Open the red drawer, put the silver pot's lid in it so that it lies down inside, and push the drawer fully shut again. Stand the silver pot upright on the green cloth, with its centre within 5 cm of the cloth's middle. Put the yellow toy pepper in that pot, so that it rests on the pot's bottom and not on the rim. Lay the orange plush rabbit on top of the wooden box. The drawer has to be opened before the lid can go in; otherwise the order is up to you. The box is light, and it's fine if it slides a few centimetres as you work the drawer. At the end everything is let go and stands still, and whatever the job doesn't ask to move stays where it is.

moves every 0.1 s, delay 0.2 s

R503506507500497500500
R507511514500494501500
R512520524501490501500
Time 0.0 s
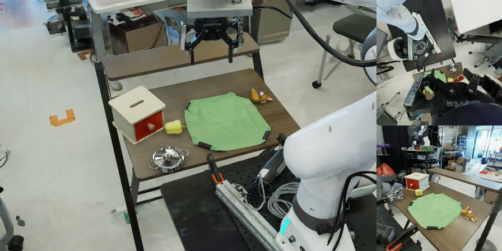C543 R512648460504598481400503494089e582576377

R517526534501486502500
R519528535501486501500
R520530537501485501500
R520530538502484502500
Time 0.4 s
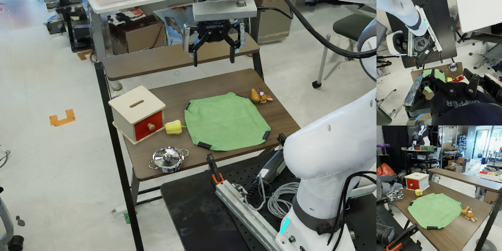C543 R514653465504598482401502485089e581575380

R520531539502483502500
R516522529502487501500
R517522529502487501500
R517523532502486501500
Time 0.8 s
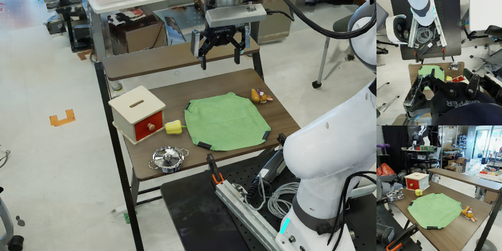C543 R520661475505598483404500471089e580574386

R520527536502485502500
R517522529502488501500
R518524530502488501495
R518525532502486501495
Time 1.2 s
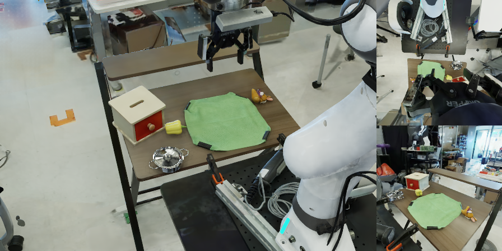C543 R524668483506599485409499459089e579573391

R520527536502484501495
R517521528502488501500
R517523530502487501500
R517524532502486501500
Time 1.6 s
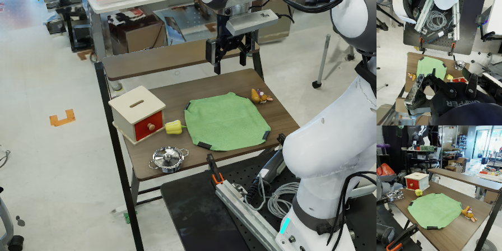C543 R528675491506599486414498449084e577572397

R520526537502484501500
R516520530501488501500
R517521532501487501500
R517522535502486501500
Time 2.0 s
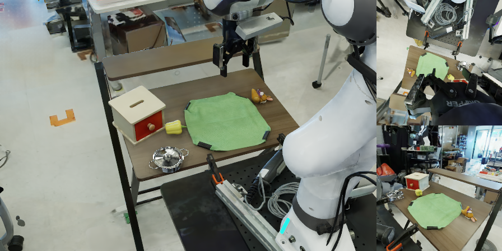C543 R533682498506599488421497438084e575572404

R518524540503484501500
R515519533502488501500
R515520534501487501500
R516522537502486501500
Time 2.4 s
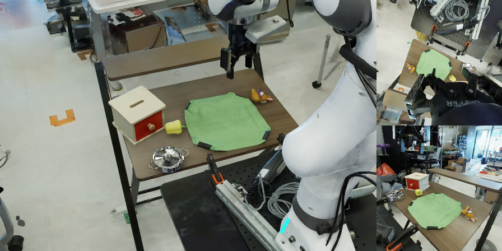C543 R537689506506599490429497429084e574573411

R519525541502484501500
R516519533502488501500
R516521535502487501495
R516522537502486501495
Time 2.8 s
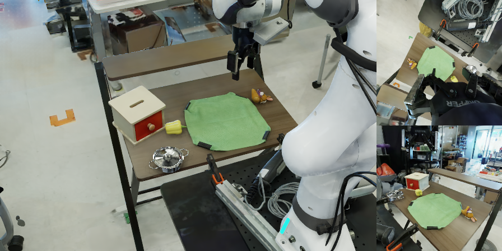C543 R542695514505599491439496421084e572575419

R518525541502484501500
R515519533502487500500
R516521535502487500500
R517522537502486501500
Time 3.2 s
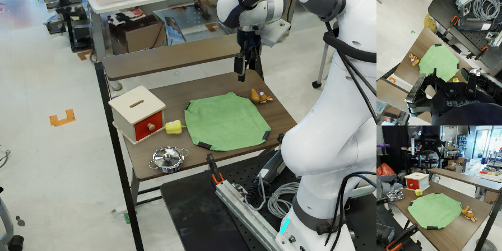C543 R546702522505600493449496414079e571577427

R519525541502484501500
R516520534502487501500
R516522535502487501500
R515523537502486501500
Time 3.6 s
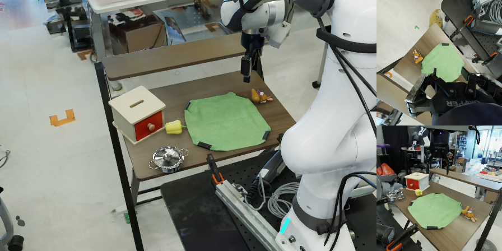C543 R551709530505600494460496408079e570580435

R517525541502484502500
R513519534502488501500
R514521535502488502500
R514523537502487502500
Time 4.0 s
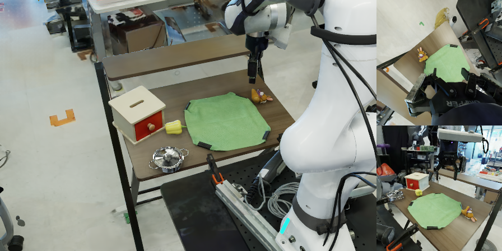C543 R556715538505600495472497404079e570585443

R515526541502485502500
R511520534501488502500
R511523535501489503500
R511524537502489503500
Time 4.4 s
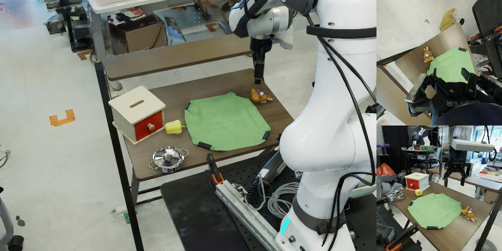C543 R561722547504600497484497401079e570590451

R513526540502489503500
R510521533502492503500
R509522532502491503495
R507520529502489503495
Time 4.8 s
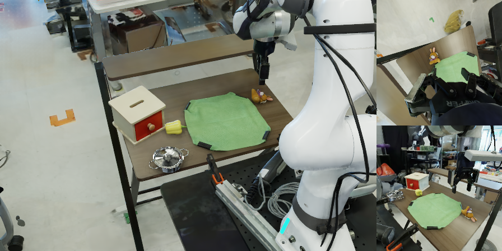C543 R565729554504600497493498400079e572597459

R506518528502489503500
R505516525502490503500
R505514523502491502500
R504511519502493502500
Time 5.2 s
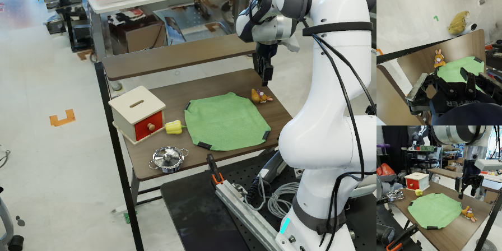C543 R568735561503600498502498400074e573603464

R502509516502493502500
R501508513502494502500
R501508511502494502500
R502508509502494501500
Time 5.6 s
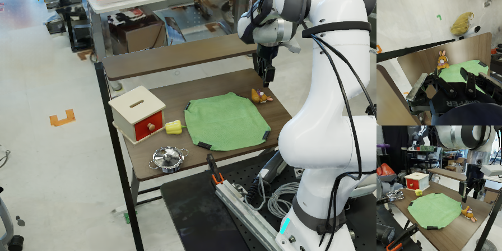C543 R569739564502600498508498400074e574607467

R502509509502494501500
R502506508502495501500
R502504508502496501500
R502501507502497501500
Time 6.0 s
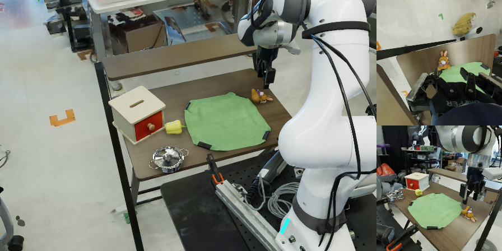C543 R569742565501600499512498401074e575609469

R502499507502497501500
R501498507502498501500
R501498506
R502499505
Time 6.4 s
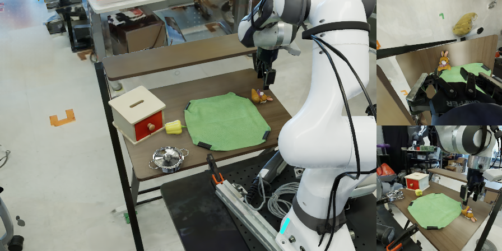C543 R569743565500600499514499401074e575610469

R502500503
hold
hold
hold
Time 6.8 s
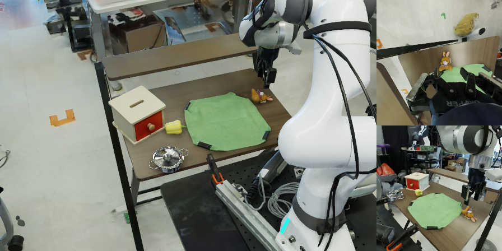C543 R570742567500600500515500401074e576610469

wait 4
R500510500500498499500
R499521500500496499500
R499530501500495500500
R498534501500496500500
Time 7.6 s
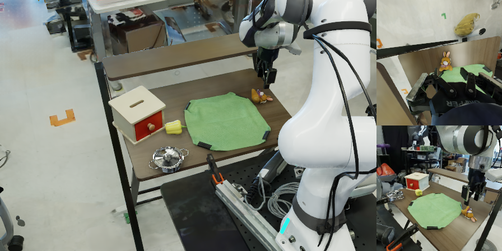C543 R570743567500600500516500401074e576611470

R499531502500497500500
R499525503
R500519503
R500514503
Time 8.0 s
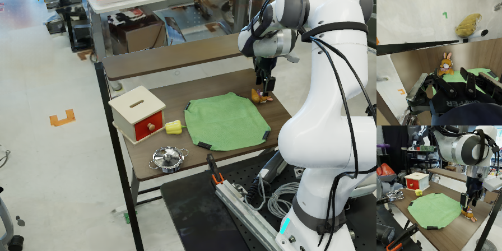C543 R570752566500600500520500402074e576615473

R500511503
R500510502
R500510502
R500510501
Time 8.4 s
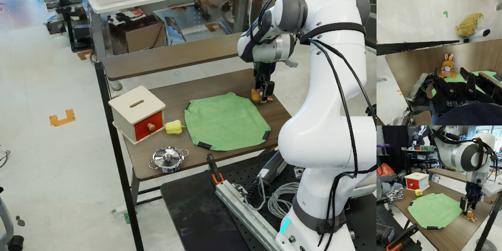C543 R569757567500600500520500402074e576619474

R500509501
R500506501
R500503501
hold
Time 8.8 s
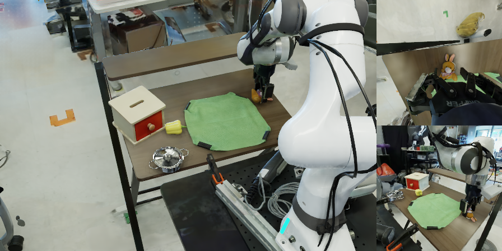C543 R569760567500600500521500402074e576621475

hold
R500500501500499500460
R500500500500499500460
R500500500499499500460
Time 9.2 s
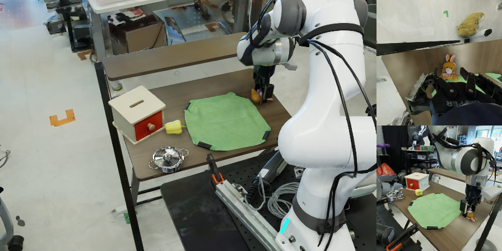C543 R569760567500600501521500402073e576621476

R500500499499500500460
R501500499499500500460
R501500499499500500460
R501500498499500500464
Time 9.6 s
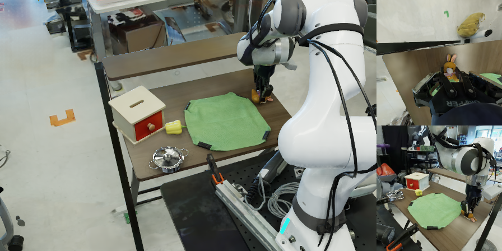C543 R569760567500600501521501402038e576622476

R500500498499500500465
R500500498499500500465
R500500499499500500465
hold
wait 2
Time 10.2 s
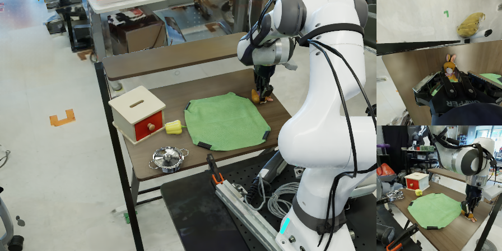C543 R570760567500600500521500402035e577622476

hold
hold
hold
hold
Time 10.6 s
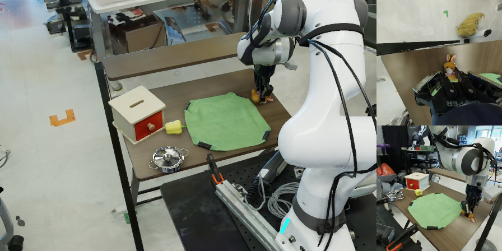C543 R570760567500600500521500402035e577621476

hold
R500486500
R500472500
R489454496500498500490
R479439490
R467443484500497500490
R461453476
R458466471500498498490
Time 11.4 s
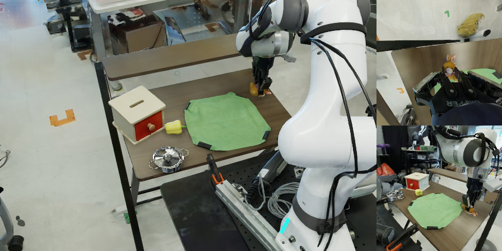C543 R566751569499600500523500403035e576617474

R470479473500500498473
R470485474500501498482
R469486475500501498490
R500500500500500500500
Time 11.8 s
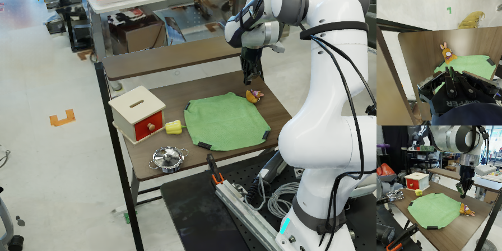C543 R553742566498600500528501404007e572610470

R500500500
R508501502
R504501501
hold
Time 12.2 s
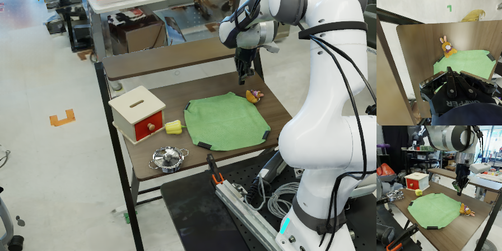C543 R549741564498600500529500404000e571609469

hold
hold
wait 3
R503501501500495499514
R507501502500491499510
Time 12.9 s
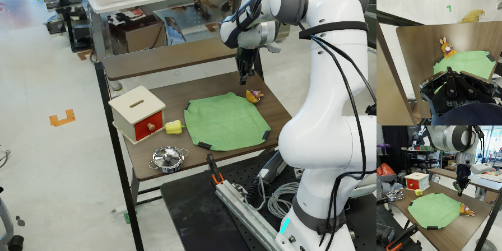C543 R550741564498600500528500404000e571609469

R513503503500484499525
R518504505500479500515
R522505505500476500533
R523505506500475500523
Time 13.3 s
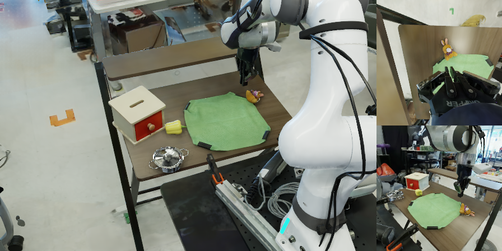C543 R552741565500600500538500408018e572610469

R523505506500474500535
R521505506500474500529
R517504505500477500530
R514504504499480501520
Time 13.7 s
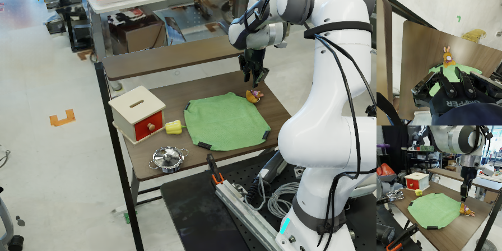C543 R559743566501600501560500420048e576611470

R508513502499487501511
R503522501499492501500
R500530500500496501500
R498532501
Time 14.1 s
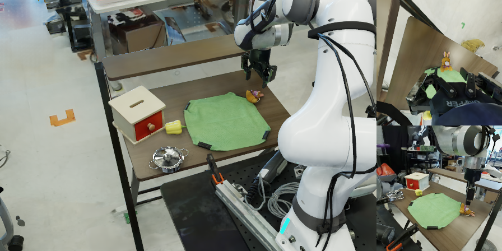C543 R564745567501600500574500432073e579613471

R497530503
R498525505
R498520506
R499515506
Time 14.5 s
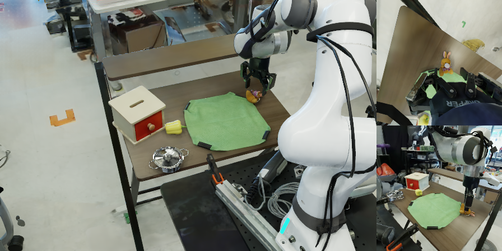C543 R564753566501600498575498434073e580617474

R500513506
R500511506
R500511505
R500511505
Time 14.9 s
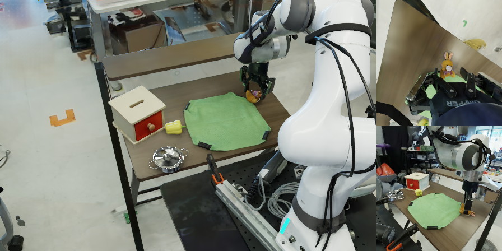C543 R563758566500600498576499434073e580621475

R500510505
R501507505
R501505505
R501503505
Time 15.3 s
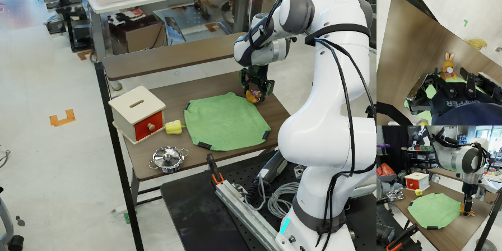C543 R563760566500600498576499435073e580623476

R501502504
R501501504502500500460
R501501504502500500460
R501502503502500500460
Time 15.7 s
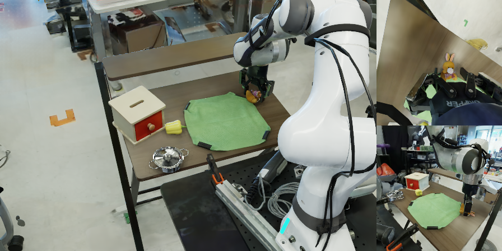C543 R563761567500600499576499435072e580623476

R501502502501500500460
R500501500501500500460
R500500499500500500461
R499500499500500500470
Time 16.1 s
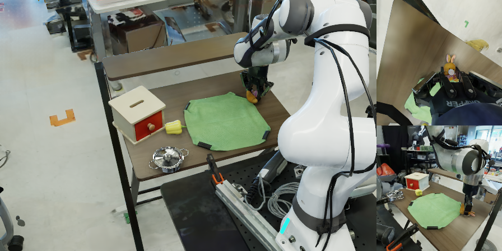C543 R564761568500600500575500434035e580624476

R499499498500500500473
R499499498500500500474
R500499498500500500474
R500499498500500500475
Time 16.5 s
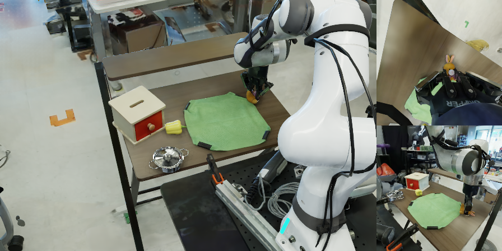C543 R563762568500600501575501434026e580624476

hold
hold
hold
hold
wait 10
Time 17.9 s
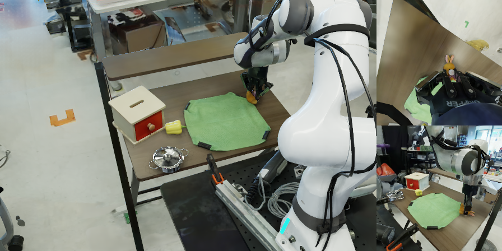C543 R563761567500600501576501435025e580623476

hold
R500486501
R500472501
R484460494499502500490
R467452486498504500490
R454459478497505500490
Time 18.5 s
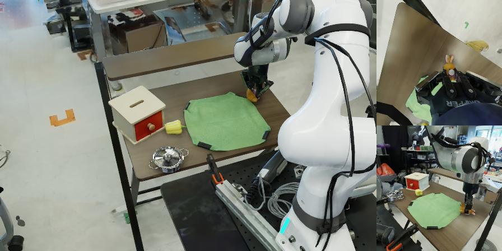C543 R563758568500600502576501435025e579621475

R448468475497505500490
R450478474497505500490
R465488479497505500490
R467490480497505500490
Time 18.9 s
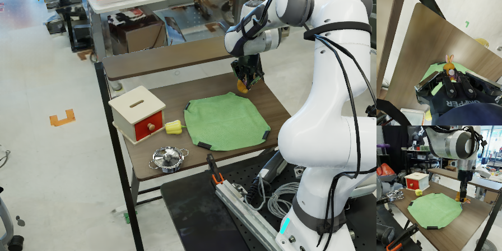C543 R551746566500600503575502434025e575613471

R466490482497505500490
R461488481497506500490
R467489484497505500490
R464488484497505500490
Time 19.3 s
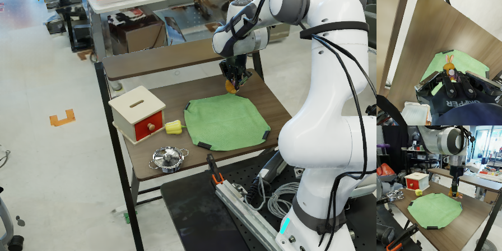C543 R540744561500600503573501432025e571610469

R463488483497505500490
R459487482497506500490
R466489484498505500490
R465489484498505500490
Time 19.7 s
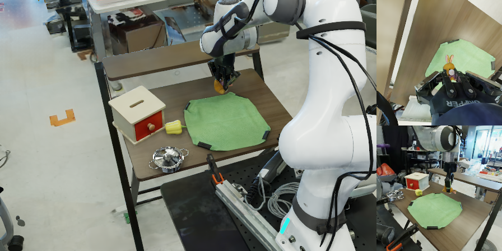C543 R529741558500600502572501431025e566608467

R464488484497505500490
R460487483497506500490
R467489486497505500490
R464488486498505500490
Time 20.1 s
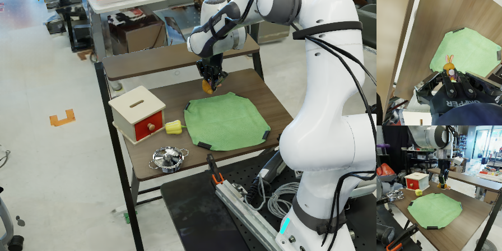C543 R518738554500600503570502429025e562607466

R462488486498505500490
R457487485497506500490
R465489488497505500490
R463488490497505500490
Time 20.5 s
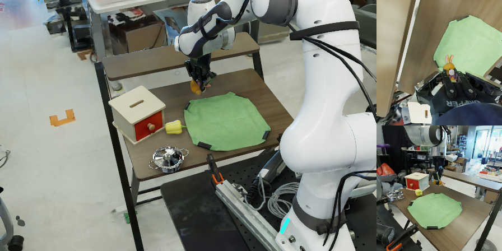C543 R507736550500600503569502428025e558606464

R461488490498506500490
R457487489498506500490
R464489491497505500490
R462489490497505500490
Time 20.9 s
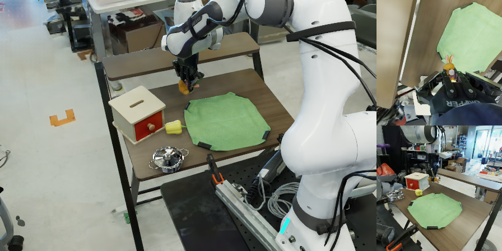C543 R496733546500600503567502426025e554605462

R460489491497506500490
R455489490497506500490
R462492492497505500490
R460493491497505500490
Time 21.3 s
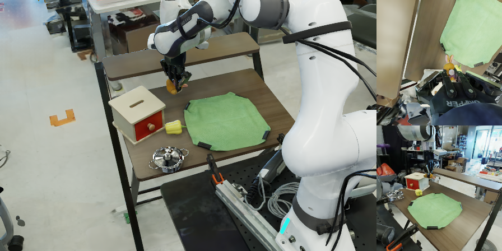C543 R486729543500600503566502425025e550605460

R458495492497506500490
R453495491497506500490
R460497494497505500490
R458498493497505500490
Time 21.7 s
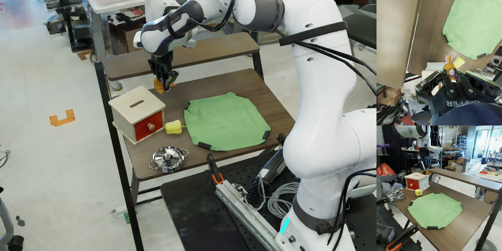C543 R475725539500600503564502423025e546606459

R456500493497506500490
R453500492497506500490
R459502494497505500490
R464509495497506500490
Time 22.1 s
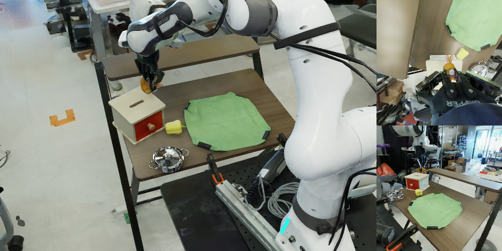C543 R464723535500600503562502422025e541608458

R470515498497506500490
R474519500498506500490
R477520501498506499490
R482516502498506499490
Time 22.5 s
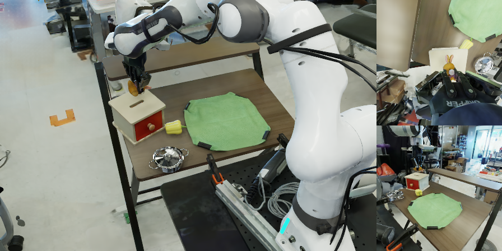C543 R454724532500600502561502421025e537612458

R487515504498505499490
R493514506499504499490
R496514507499503499490
R497514507499503499490
